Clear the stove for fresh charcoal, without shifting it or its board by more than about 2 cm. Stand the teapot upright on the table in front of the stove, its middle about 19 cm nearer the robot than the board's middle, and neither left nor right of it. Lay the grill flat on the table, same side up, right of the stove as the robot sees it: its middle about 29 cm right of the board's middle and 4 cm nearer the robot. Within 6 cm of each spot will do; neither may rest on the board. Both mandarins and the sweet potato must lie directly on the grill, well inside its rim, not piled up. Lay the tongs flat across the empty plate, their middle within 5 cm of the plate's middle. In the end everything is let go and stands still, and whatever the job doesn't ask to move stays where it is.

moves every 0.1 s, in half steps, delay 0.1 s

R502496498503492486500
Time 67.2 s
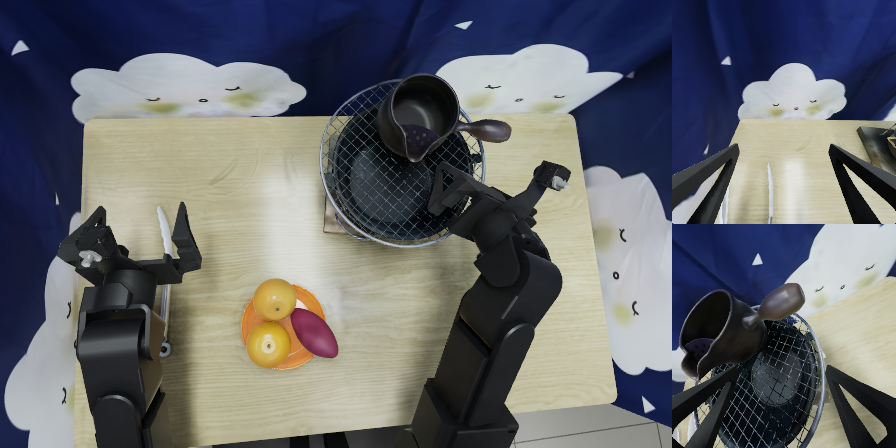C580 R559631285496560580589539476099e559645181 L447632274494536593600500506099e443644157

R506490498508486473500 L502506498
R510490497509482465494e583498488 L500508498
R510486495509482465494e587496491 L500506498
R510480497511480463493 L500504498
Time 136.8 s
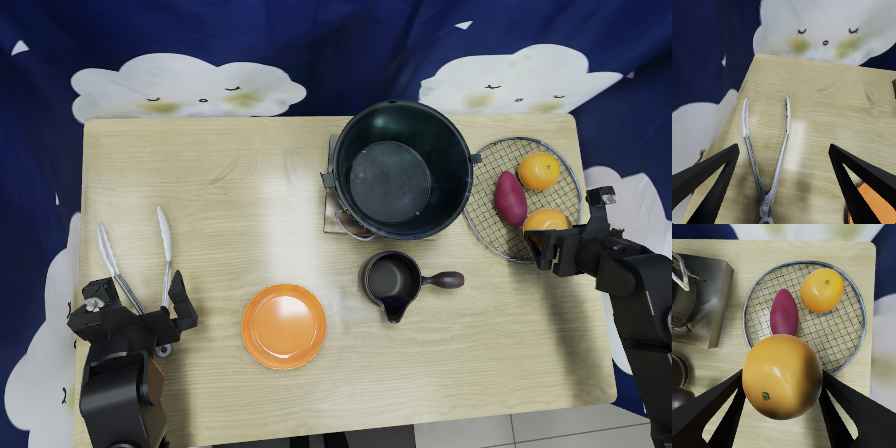C580 R608657269490589545599506511070e635607173 L441654249485568571598499522099e448642139

R552512528498512500490 L493530459486492497500
R542512521498510500490 L497524468488494497500e502494480
R537512517498508500490 L496524470488494497500e497494482
R534508521498508500490 L497524468488496497500
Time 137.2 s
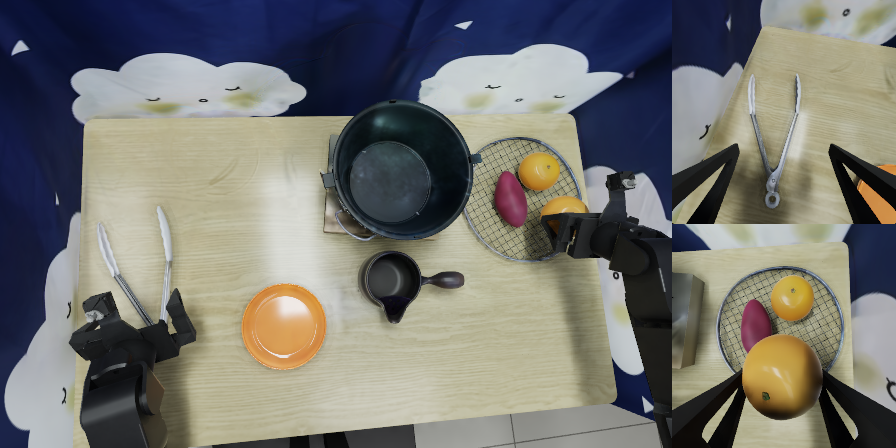C580 R618660275494589545600505502070e635607177 L439660241483575564596499527099e449640134

R529506516498508500490 L496522472490496497500
R523506514 L496518478494496500500
R517506509500504500490 L497516482494498500500
R515504509e494506506 L497514482494498500500
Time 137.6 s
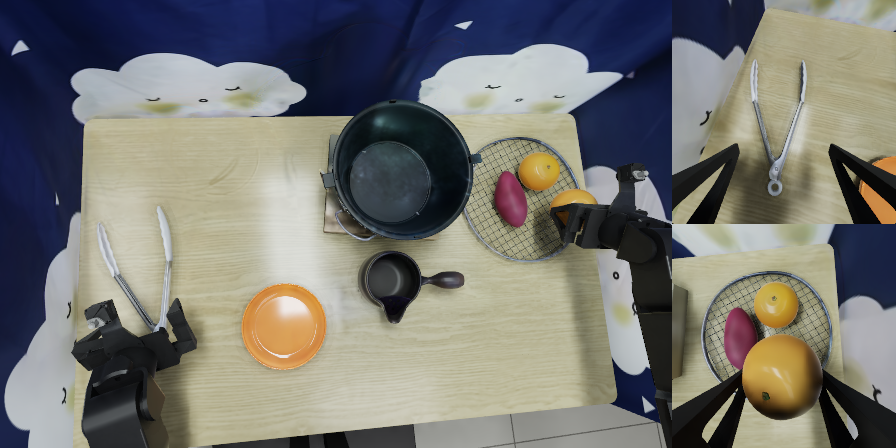C580 R623661278497589545600504498070e635607180 L439663238482578560596499529099e449640132

R511502509500504500490 L495512484494498500500
R515502511 L495514482492496499500
R517498511500504500490 L493516481492496499500
R515498507 L495512486e493496491
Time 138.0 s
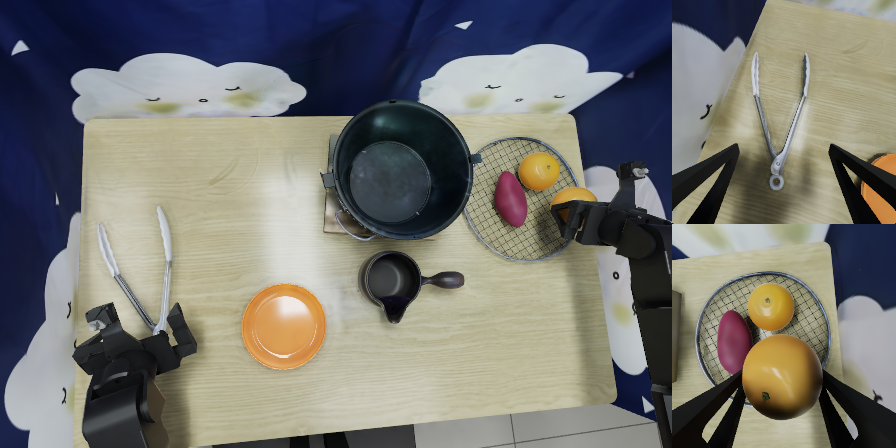C580 R625662280497589545600505496070e634608181 L438664236482580557595500530099e449639131

R508496505 L497512488e493496491
R504498500 L501510490
R504496500 L499508492
R504496500 L499508492
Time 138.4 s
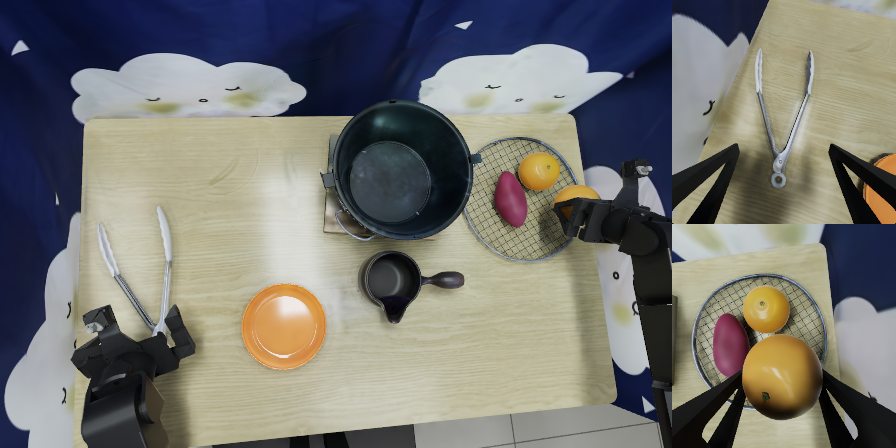C580 R626662280498589545600505495070e634608182 L438664235481580556595500532099e449639131

R504496502 L498508494
R504496502 L498506494
R504496502
R502496502
